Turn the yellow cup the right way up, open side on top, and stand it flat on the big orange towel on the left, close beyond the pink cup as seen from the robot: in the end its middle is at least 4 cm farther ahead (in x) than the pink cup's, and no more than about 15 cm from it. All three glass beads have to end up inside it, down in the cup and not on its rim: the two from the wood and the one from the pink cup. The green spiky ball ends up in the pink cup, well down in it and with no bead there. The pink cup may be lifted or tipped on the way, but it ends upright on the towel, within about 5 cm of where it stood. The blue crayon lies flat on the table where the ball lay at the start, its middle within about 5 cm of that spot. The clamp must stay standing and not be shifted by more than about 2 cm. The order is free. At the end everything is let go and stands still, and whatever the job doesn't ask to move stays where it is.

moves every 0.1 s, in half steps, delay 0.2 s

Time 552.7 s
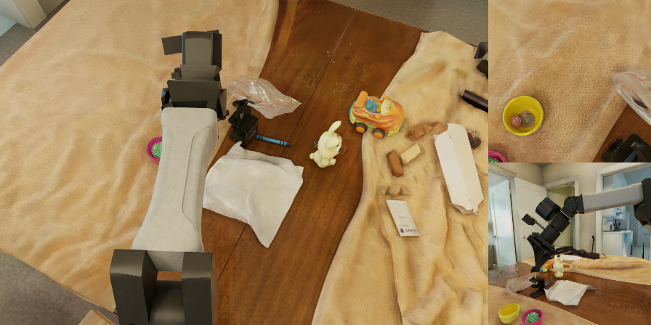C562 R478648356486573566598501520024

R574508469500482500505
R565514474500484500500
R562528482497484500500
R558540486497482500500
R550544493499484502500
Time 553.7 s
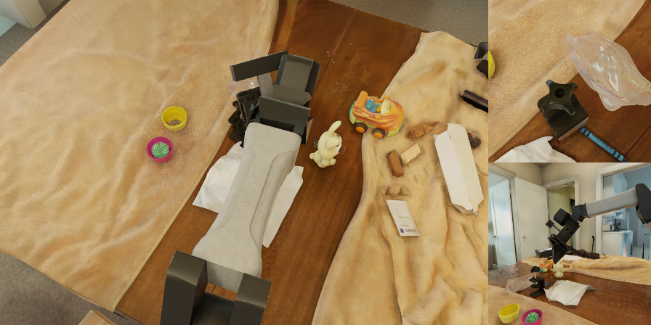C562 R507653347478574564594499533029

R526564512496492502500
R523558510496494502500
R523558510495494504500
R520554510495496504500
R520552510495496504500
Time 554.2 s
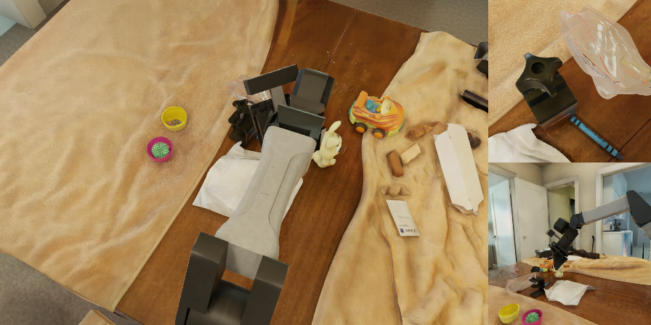C562 R512661347475575561593500537029

R519544512
R519540515
R519538515
R516532515
R513530515
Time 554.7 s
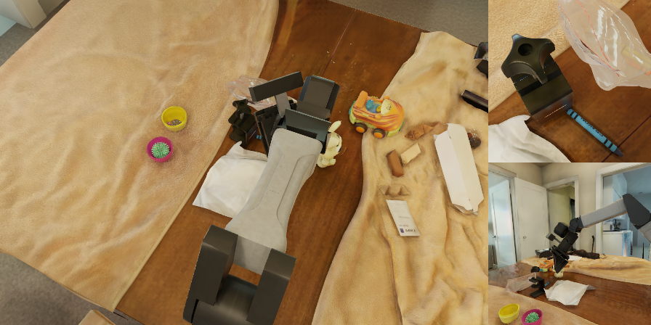C562 R514666347474576559592501539029

R513526515
R512526514
R512526514
R512528514
R508526509
R505518504
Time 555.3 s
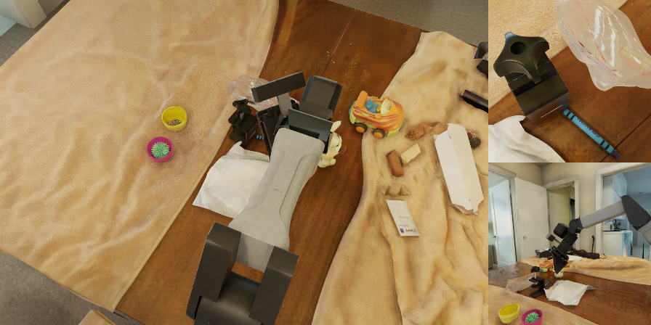C562 R515666348473576560592501539029

R502504504
R501494506
R500494503
hold
hold
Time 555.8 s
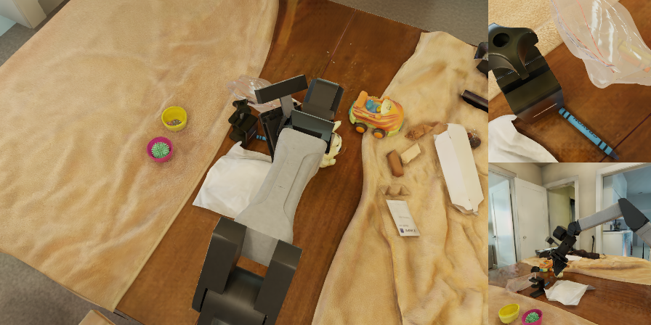C562 R516670349473576559592503539029

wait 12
R497514520504482501500
R496524545510468500500
R499534564514456498505
R498536569517452498505
R498516552517462498500
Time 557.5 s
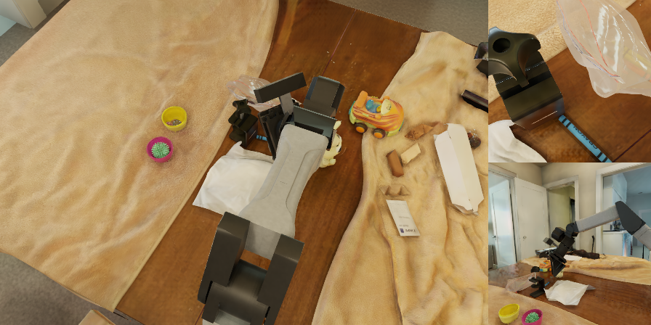C562 R516672352467575558588502547030

R496510545520470497500
R494508538517476498500
R494508531513482500500
R495518526511488498500
R496520522510494497500
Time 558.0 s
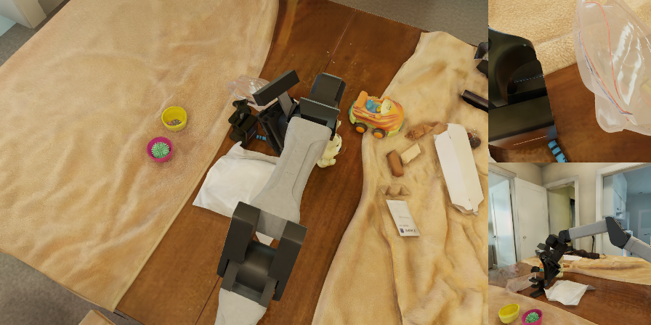C562 R516678360456571555578499563034

R498512519508496499500
R490520503
R489522502
R489522502
R491522496493500502500
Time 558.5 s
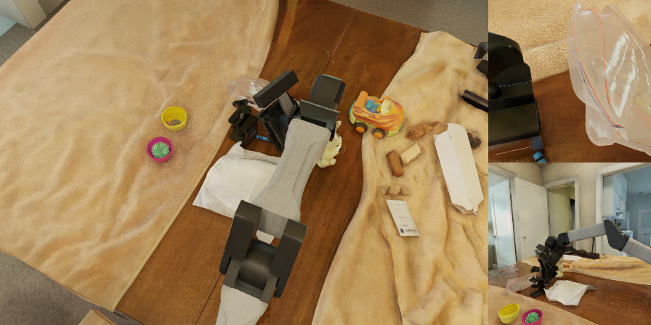C562 R516680364455568558575493566034

R494524491490502503500
R497528488489504502500
R497526490490504503500
R496524492492504501500
R496524492492504501500
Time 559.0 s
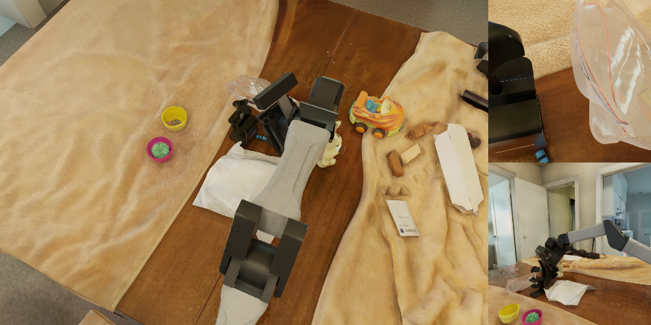C562 R516682363455569557575495566034

R498522493492504501500
R498514496494504501500
R500514497494504501500
R500514497494502501500
R500512497
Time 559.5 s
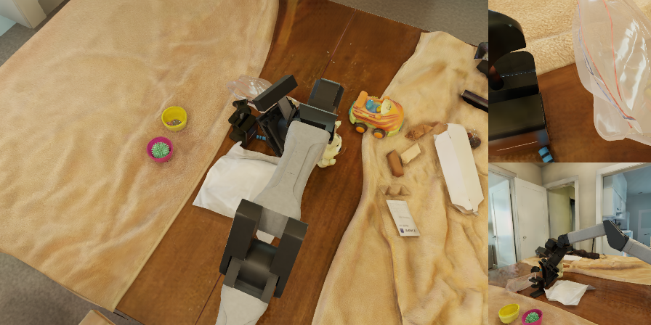C562 R516683363455569556575496566034

R500508500
R502504501
R502504501
R502504501
R502504501
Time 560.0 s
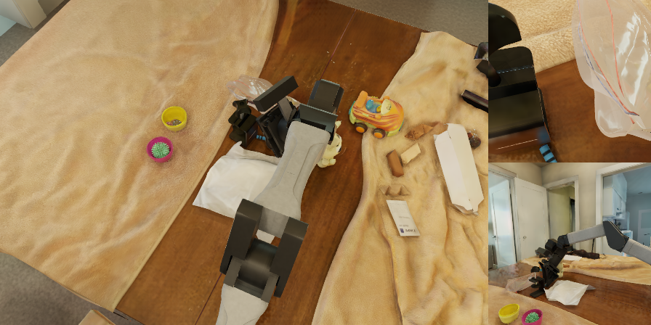C562 R516684362455570555576498565034

R503504500
R503504500
R502504501
R502504501
R502504501
R503504500
R502504501
